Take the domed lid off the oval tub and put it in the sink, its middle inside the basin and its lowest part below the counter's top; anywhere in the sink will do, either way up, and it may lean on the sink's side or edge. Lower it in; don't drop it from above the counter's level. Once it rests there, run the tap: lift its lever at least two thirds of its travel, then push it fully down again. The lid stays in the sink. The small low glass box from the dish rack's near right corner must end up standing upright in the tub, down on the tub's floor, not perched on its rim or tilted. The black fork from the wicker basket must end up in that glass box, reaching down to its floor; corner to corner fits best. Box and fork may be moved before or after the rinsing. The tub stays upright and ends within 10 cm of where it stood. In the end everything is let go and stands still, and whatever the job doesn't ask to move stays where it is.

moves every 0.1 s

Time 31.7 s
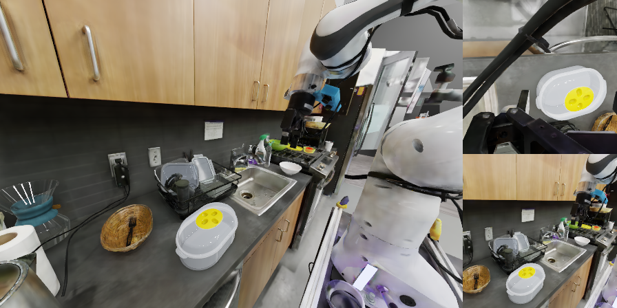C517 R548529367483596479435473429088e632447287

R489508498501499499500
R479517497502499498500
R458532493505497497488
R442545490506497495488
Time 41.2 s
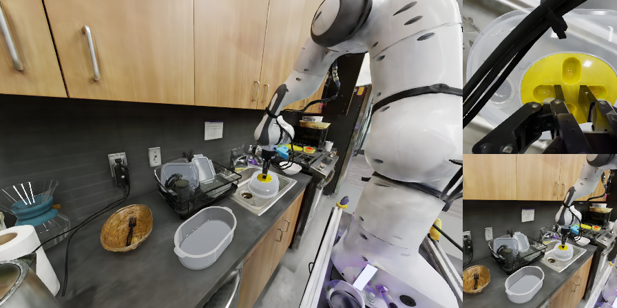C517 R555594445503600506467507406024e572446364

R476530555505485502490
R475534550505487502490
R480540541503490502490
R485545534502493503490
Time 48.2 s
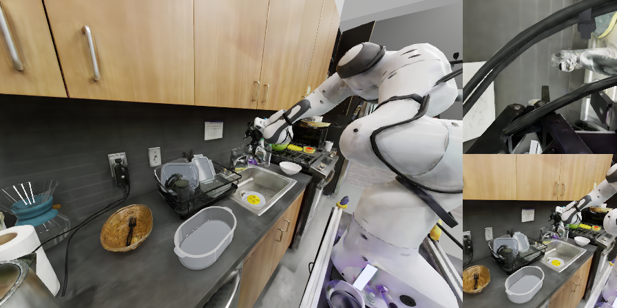C517 R529557501449562560547579459049e611466384

R498500505
R498500503
hold
hold
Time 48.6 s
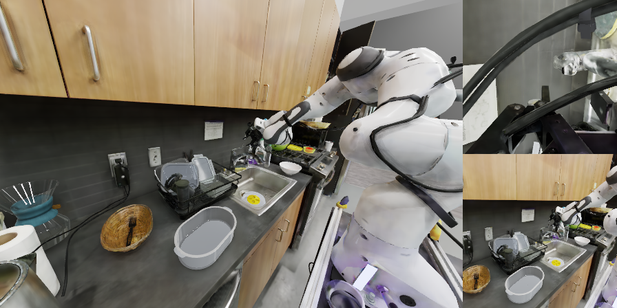C517 R528557503447560560545580460049e612468385

R499498499
R500498498
hold
R501500498
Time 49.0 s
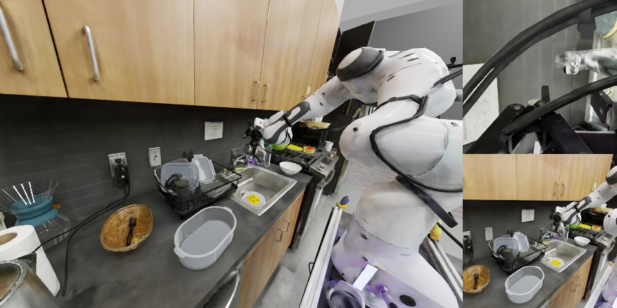C517 R528557503447560560545580459049e612469385

R501500499
R501500499
R501500499
R501500499
R499506507
R497512515
R493520524
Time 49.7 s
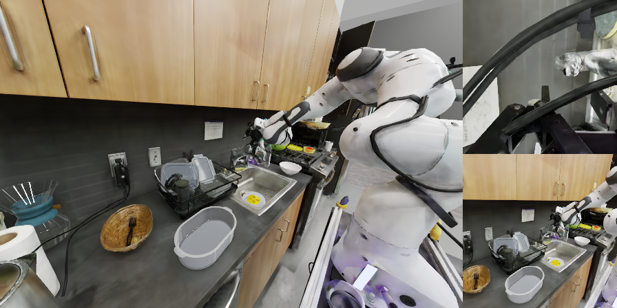C517 R528557504447560560544580459049e611470386

R488528532
R483533534
R479535534
R479531531
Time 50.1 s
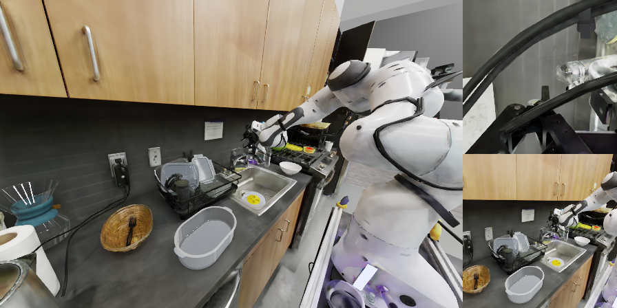C517 R525563511447560560543580458049e609477391

R480526528
R480511525501498498500
R480497523501499497500
R480490521501499497500
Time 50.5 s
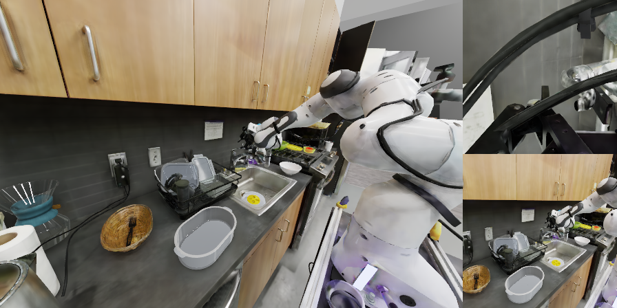C517 R520566516447560560543580458050e605483394

R478484521501499497500
R481487517
R485492514
R489496510
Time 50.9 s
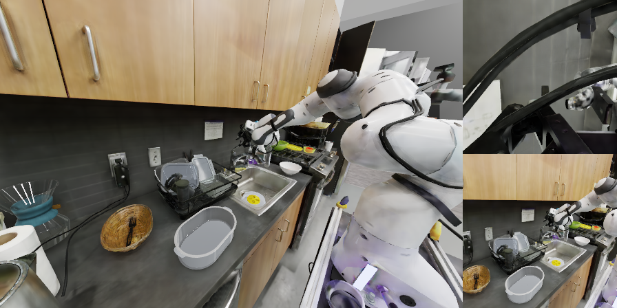C517 R517563519448560560545580459050e602483395

R492498508
R493499507
R493499507
R493499507
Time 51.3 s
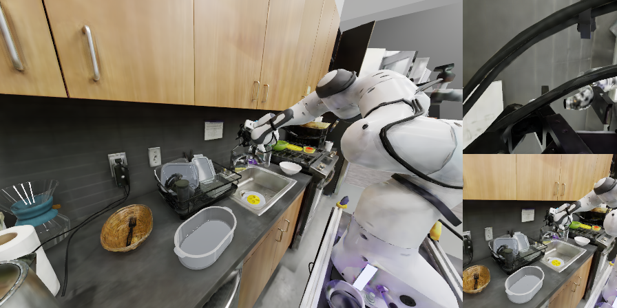C517 R516562519448561560545579459050e602483395

R494500505
R497502503
R499503501
R500503500
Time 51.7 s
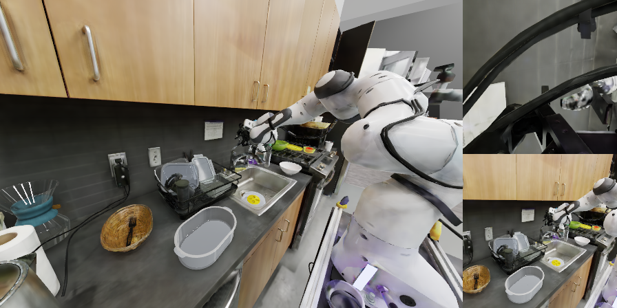C517 R515562521448561560544579458050e600484395

R500502500
R501502499
hold
hold
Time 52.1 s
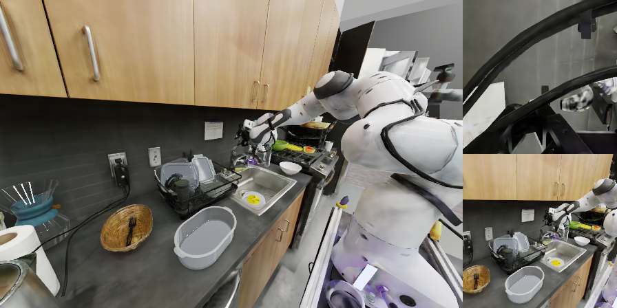C517 R515562521448561560545579459050e600484395

hold
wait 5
R505504494
R509508489
R513511484
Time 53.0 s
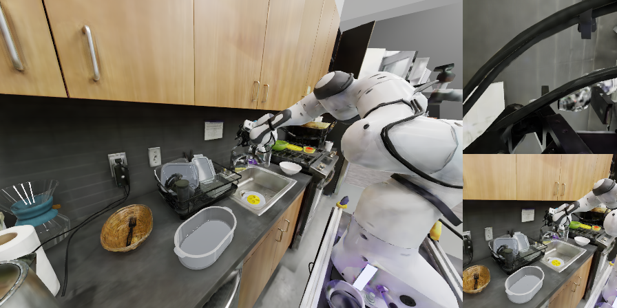C517 R515563520448560561544580459050e601484395

R517513481
R520512479500499500495
R522513478499499499495
R524517477498499498495
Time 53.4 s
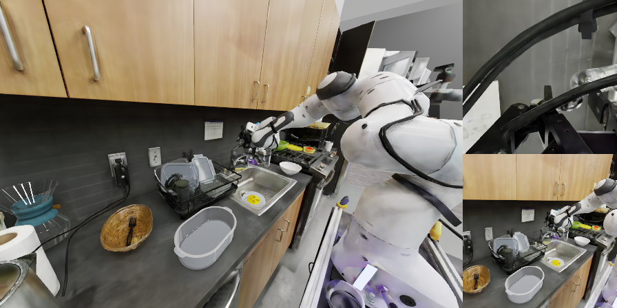C517 R519565518447557562542582461044e603485395

R525520476497499497500
R523518477497499497500
R521517478498499497500
R517512482498499497500
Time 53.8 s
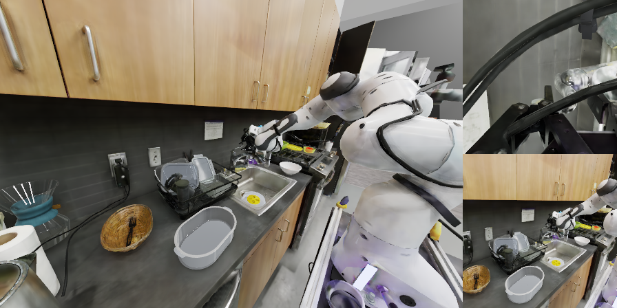C517 R523569515446558562542582460044e606485394

R513509485498499496500
R510505487498499496500
R508504488498499496500
R508503489498499496500
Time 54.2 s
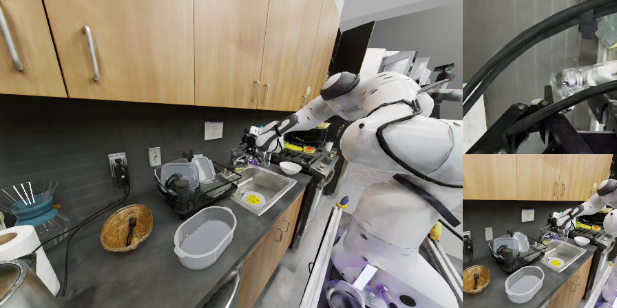C517 R524570514447558562542581460044e607484394

R508503489498499496500
R507502490498499497500
R506502491
R506503493
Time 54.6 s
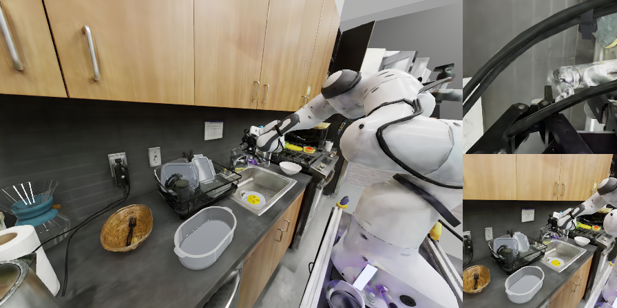C517 R524569512447559561545581461044e607483394

R506504495
R505505497
R505506498
R504507499
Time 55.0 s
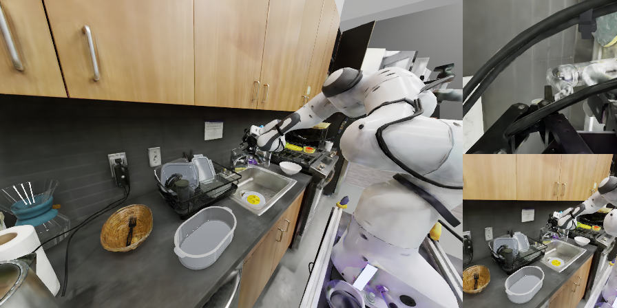C517 R525569511447559561545580461044e607481393

R504507499
R504507499
R504507499
R504507499
R504507499
R504507499
R502498501
R499489503
R504479497
R509469491
